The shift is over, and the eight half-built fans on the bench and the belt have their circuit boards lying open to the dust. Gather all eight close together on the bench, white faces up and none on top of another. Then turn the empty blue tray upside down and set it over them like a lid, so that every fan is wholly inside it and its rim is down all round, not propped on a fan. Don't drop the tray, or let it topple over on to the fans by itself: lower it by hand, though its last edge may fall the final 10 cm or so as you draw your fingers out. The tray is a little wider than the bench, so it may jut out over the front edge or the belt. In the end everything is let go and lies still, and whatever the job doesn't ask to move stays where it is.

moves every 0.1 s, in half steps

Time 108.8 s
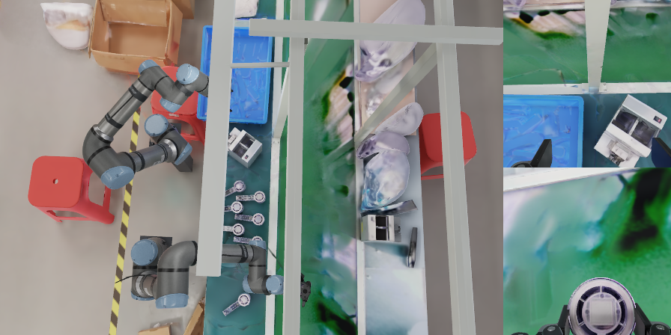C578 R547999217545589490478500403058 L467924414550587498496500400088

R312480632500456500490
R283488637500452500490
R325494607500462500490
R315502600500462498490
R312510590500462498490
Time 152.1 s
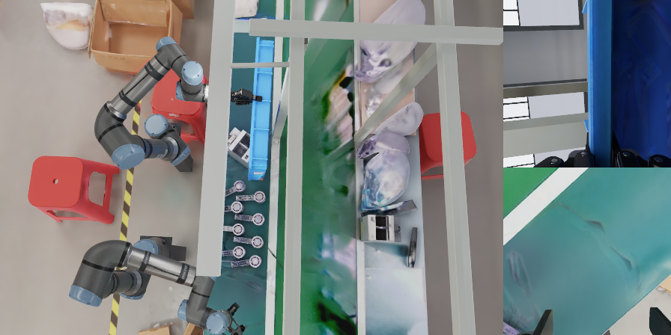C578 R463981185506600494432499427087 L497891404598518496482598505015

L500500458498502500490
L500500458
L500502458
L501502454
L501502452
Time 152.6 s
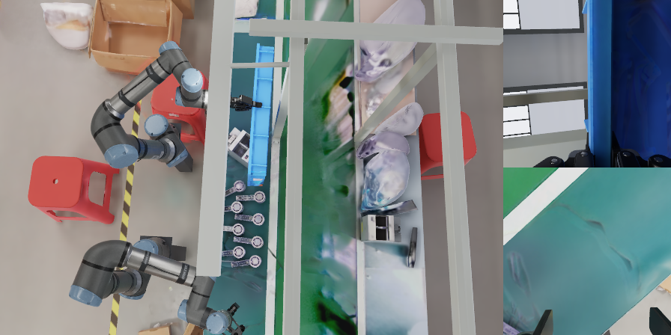C578 R463981185506600494432499427087 L497891398598518495482598504015

L501502450
L499500450
L499500450
L500500458
L500500458
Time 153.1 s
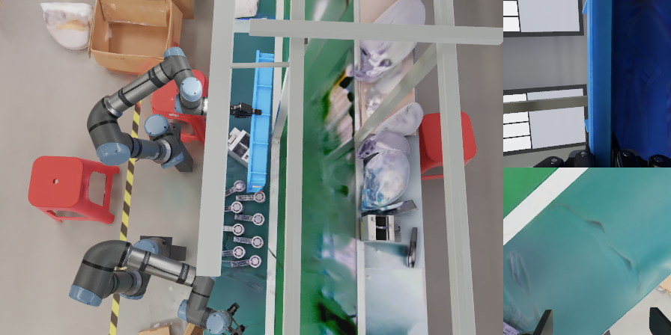C578 R463981185506600494432499427087 L497891389598519495482598504015

L502498458
L502498456
L503498454
L501498452
L501498450
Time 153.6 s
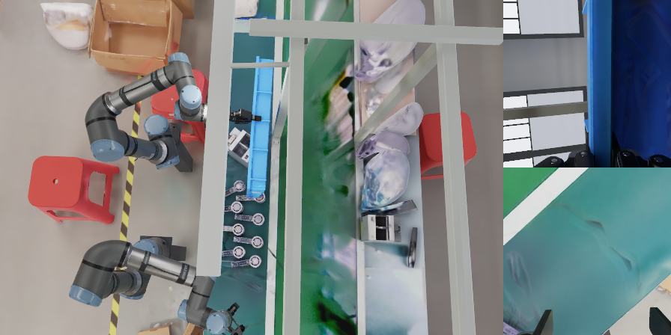C578 R463981185506600494432499427087 L497891383598519495482598504015

L501498450
L500498456
L502498458
L502498456
L501498454
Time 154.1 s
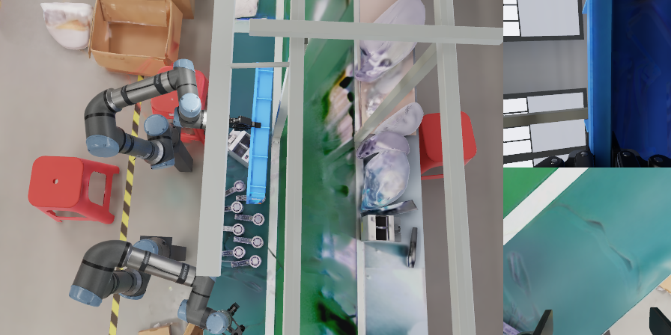C578 R463981185506600494432499427087 L496891376598519495481598504015

L501498452
L501498450
L501498450
L501498450
L502498456
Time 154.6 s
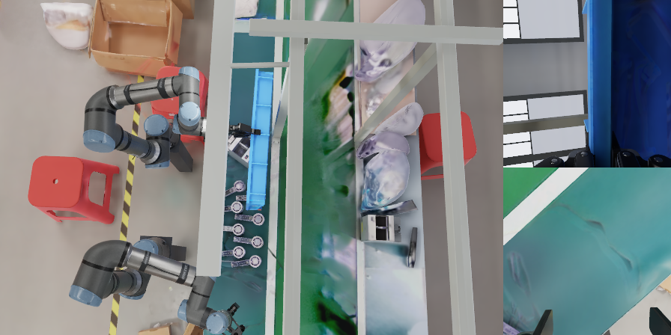C578 R463981185506600494432499427087 L496891369598519495481598504015

L502498456
L502498456
L501498454
L501498452
L501498450
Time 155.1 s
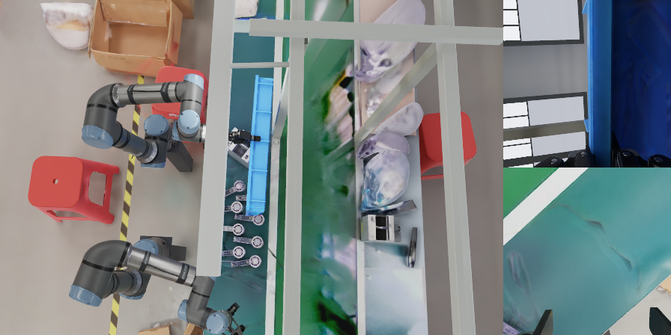C578 R463981185506600494432499427087 L496891362598519495481598505015

L501498450
L501498450
L500498456
L500498456
L500498456
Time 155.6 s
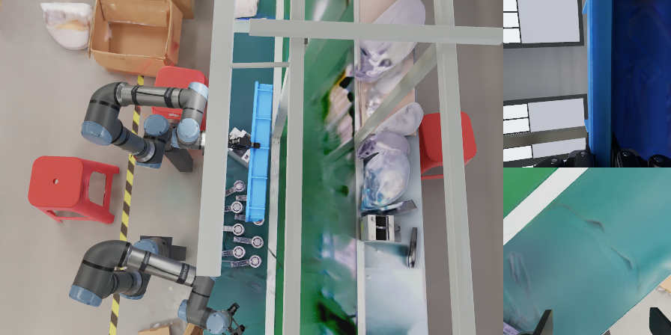C578 R463981185506600494432499427087 L496891356598519495481598505015

L501498452
L501498450
L501498450
L501498448
L501498448
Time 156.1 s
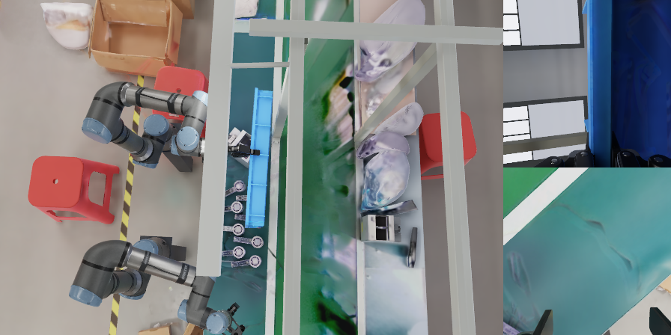C578 R463981185506600494432499427087 L495891348598519495481598505015

L500498456
L502500456
L502500456
L503500452500500498490
L503500450
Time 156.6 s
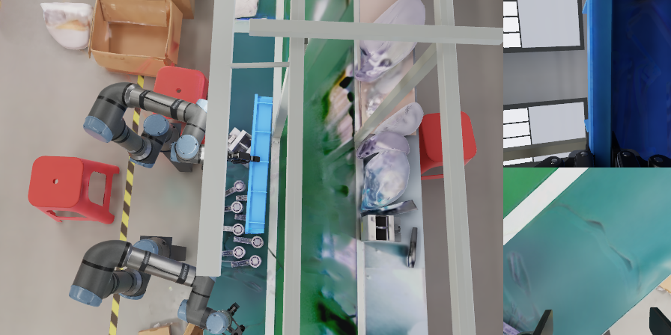C578 R463981185506600494432499427087 L495891342598519495482598505015

L501500448500500496490
L501500448
L501500448
L503500454
L503500454498500496490
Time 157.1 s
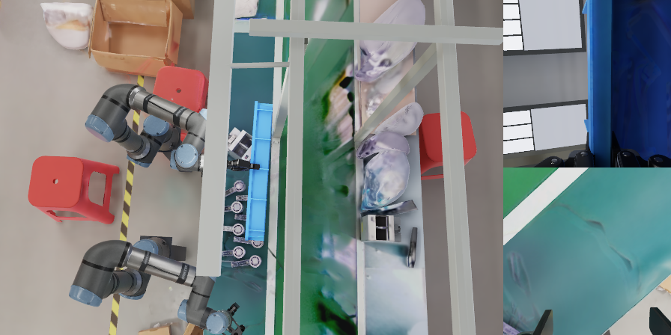C578 R463981185506600494432499427087 L495891334598517495483598505015

L503500454499500494490
L503500452499500492490
L503502450499500492490
L503502448499500492490
L503502448499500492490
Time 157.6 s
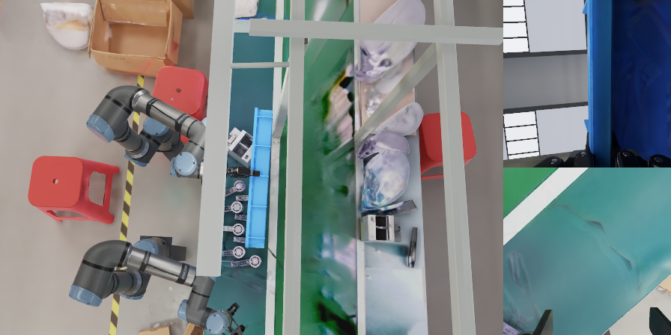C578 R463981185506600494432499427087 L496892328599514495486599505016

L503502448499500492490
L502502456499500494490
L502506456499500492490
L502508456499500492490
L503512454499500490490
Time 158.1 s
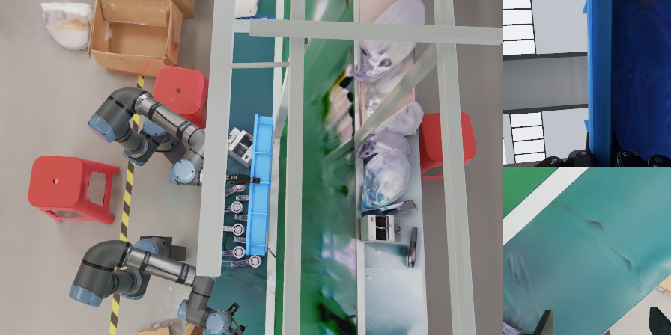C578 R463981185506600494432499427087 L496892322599511495490599505016

L501516454499500490490
L501520452499500490490
L501520452499500488490
L501520452499500488490
L500518456499500490490
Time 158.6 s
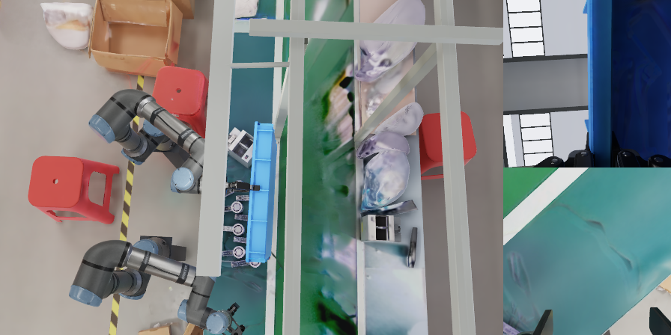C578 R463981185506600494432499427087 L496894314600505495496600504016

L500520456499500490490
L500524458499500490490
L500528458499500490490
L500530458499500488490
L500532458499500488490
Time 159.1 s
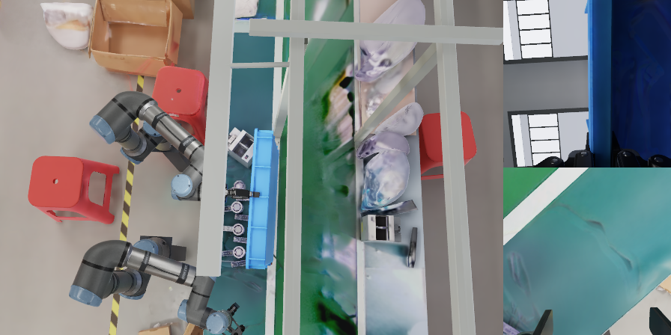C578 R463981185506600494432499427087 L496897308600499495501600504016

L500532458499500488490
L502532458499500488490
L501526466499500490490
L501528468499500490490
L501532470499500490490
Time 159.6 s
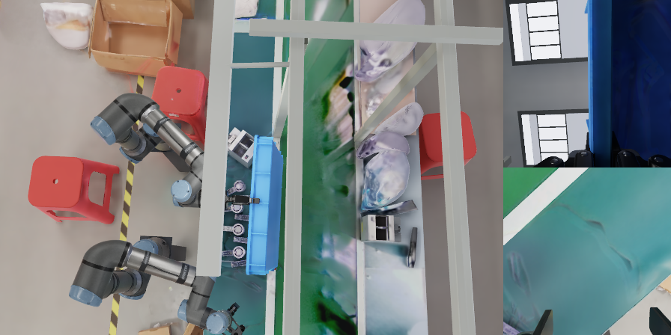C578 R463981185506600494432499427087 L496901303600493495507600504016

L501536470499500490490
L501538470499500490490
L501540468499500490490
L503542468499500490490
L503542468499500490490
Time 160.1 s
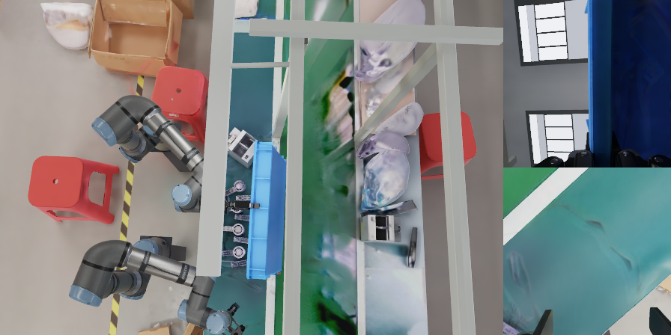C578 R463981185506600494432499427087 L496907299599488495512599504016

L503540470499500490490
L501542472499500492490
L500544476499500492490
L500546478499500494490
L500548480499500494490
